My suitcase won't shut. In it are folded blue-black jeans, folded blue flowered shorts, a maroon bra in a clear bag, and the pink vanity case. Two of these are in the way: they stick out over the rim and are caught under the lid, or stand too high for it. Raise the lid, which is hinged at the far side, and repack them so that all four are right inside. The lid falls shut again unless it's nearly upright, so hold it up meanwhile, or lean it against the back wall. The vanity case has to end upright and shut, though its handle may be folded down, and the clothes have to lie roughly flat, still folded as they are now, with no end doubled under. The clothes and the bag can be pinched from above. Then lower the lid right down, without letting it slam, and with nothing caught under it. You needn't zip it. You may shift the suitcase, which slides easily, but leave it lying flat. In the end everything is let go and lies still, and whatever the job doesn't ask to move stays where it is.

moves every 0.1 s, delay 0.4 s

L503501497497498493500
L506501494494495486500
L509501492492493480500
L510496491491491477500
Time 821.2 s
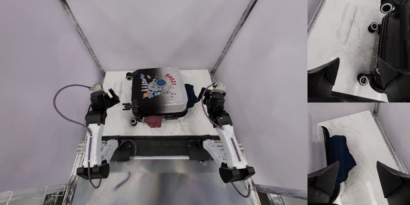C560 R583670365521533592597507475085 L423672359486550585592474530085

L511495490492490475500
L512495489491490474500
L513497489491491473500
L513497489490491473500
L514496489490491473500
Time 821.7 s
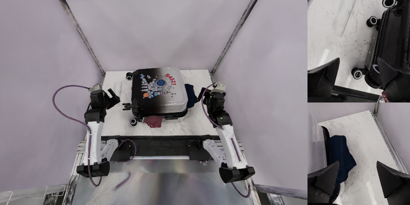C560 R583670365521533592597507475085 L425674357491560579584462538085

L515496489490491473500
L515495489491491473500
L515495489491491473500
L516494489490491473500
L516494489490492473500
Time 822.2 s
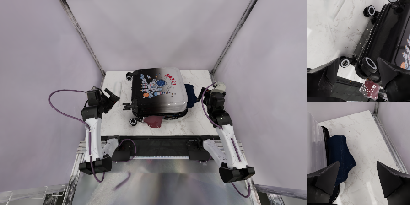C560 R583670365521533592597507475085 L429675354502571570565446553085

L516494489490492473500
L516494488490491473500
L517493489491491473500
L517493489490492472500
L516494490491492473500
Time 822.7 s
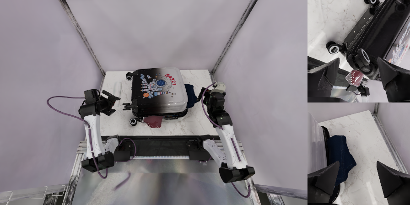C560 R583670365521533592597507475085 L433676350516577562541437567085

L515495490490493475500
L515496490492494478500
L515498490491495478500
L514500490490494478500
L513500490491495479500
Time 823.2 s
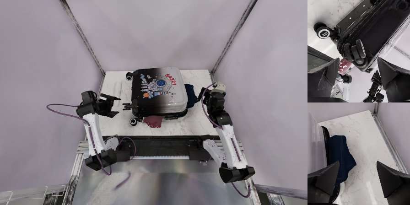C560 R583670365521533592597507475085 L436674348530576558515436576085

L511499493493496484500
L508499495495498488500
L506498496496499492500
L505499497497499493500
L504499497497499494500
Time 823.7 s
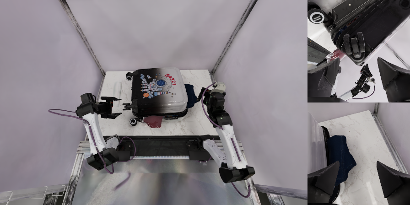C560 R583670365521533592597507475085 L439674345541573554499441581085

L504499497497499494500
L503500497498499495500
L502500498498500497500
hold
hold
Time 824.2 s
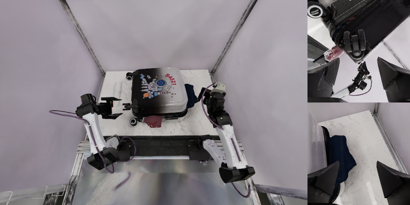C560 R583670365521533592597507475085 L440674345544572554495442582085

hold
hold
hold
L504506505
L508514509
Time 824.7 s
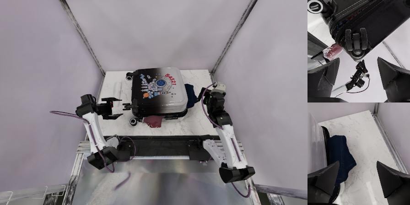C560 R583670365521533592597507475085 L441674344546572552493445583085

L513522514
L513527518502499502500
L509525522503497503500
L506523525504495504500
L501514522505495504500
L497507517506495505500
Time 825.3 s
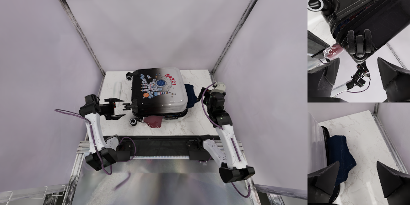C560 R583670365521533592597507475085 L446680345550572548494447585085

L494500513506496505492
L494500510505497505492
L495501507504498504484
L496501506503498504484
L496501505503498503484
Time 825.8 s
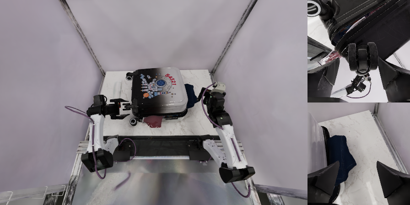C560 R583670365521533592597507475085 L449685349549572549493447584083

L498501503502499502484
L499501501501500501484
L500501500500500501484
L501501499499500500484
L501500499500500500484
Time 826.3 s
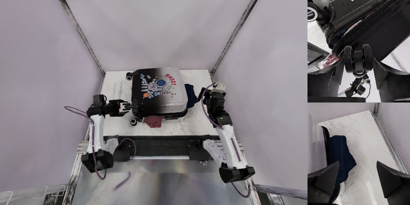C560 R583670365521533592597507475085 L447685351546572553493444582057

L501500499500500500484
L501500499500500500492
L501500499499500500492
L500491503502500500492
L500482506505500501490
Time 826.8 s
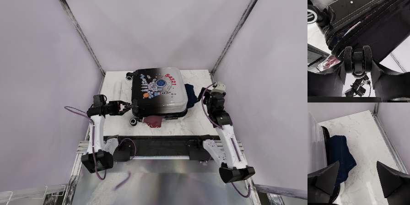C560 R583670365521533592597506475085 L447686351545572553493443582047

L499468513510499502490
L499454519515499503490
L498438529521498504490
L498426537526498505490
L497420544529497506490
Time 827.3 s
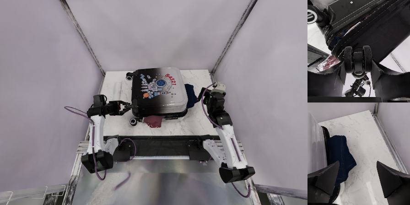C560 R583670365521533592597506475085 L447685351544572554492444582047

L497435538526498504490
L497434542528498504490
L497433547529498504490
L497441542525498504490
L496433549529497504490
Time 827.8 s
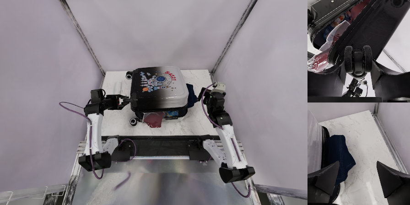C560 R583670365521533592597506475085 L447669359538566565493432573047

L494434554530496505490
L494430561532495505490
L494441551527496504490
L493444553527495504490
L492448555525493504490
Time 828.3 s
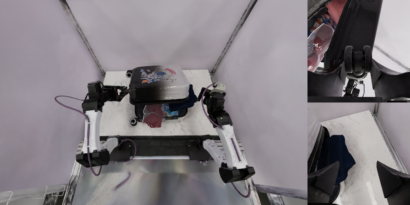C560 R583670365521533592597506475085 L446655369535554577495419558047

L491445563527492504490
L490444569529491504490
L490452566527491504490
L490459561524491503490
L490466552520491502490
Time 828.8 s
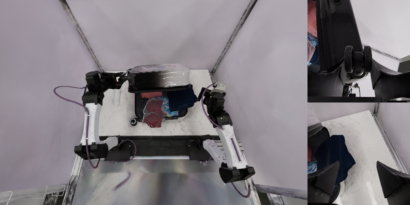C560 R583670365521533592597506475085 L446638386531532589497406535047

L490471550518491502490
L490474550518491501490
L490477545516492501490
L490479547516492501490
L490481545515492501490
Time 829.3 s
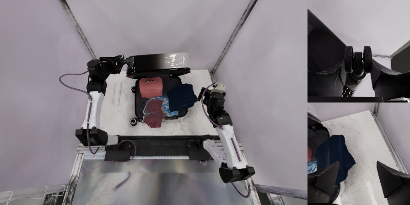C560 R583670365521533592597506475085 L444625406526508596500400508047

L491484538513492500490
L491487535512493500490
L492489530510493500490
L492490529509494500490
L493491525508494499490
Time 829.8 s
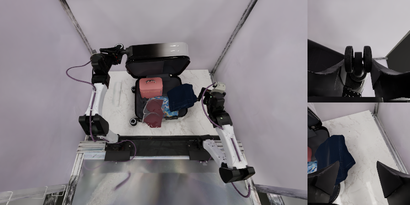C560 R583670365521533592597506475085 L443619421522490597501401490047

L494493521507495499490
L494494518506495499490
L495494517505496500490
L495495516505496500490
L496495516504496500490
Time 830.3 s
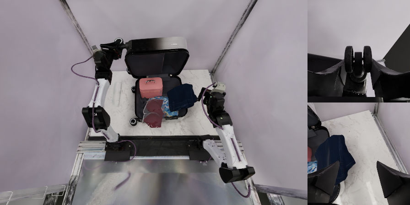C560 R583670365521533592597506475085 L441616429518480596502402480047

L496495515504497500490
L496496512503497500490
L497496509503497500490
L497497506502497500490
L497497506502497500490
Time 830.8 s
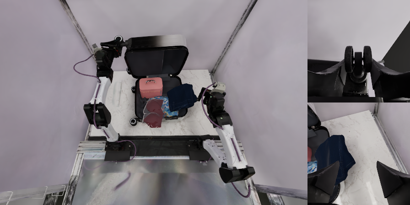C560 R583670365521533592597506475085 L441616434516476596502403476047

L497497506502497500490
L497497506502497500490
L497497505
L497497503
L498498501
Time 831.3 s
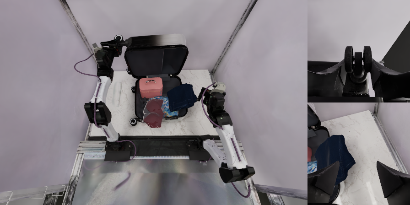C560 R583670365521533592597506475085 L441616435516475596502403474047

L498498500
L498498500
L498498499
L498498499
L498498499
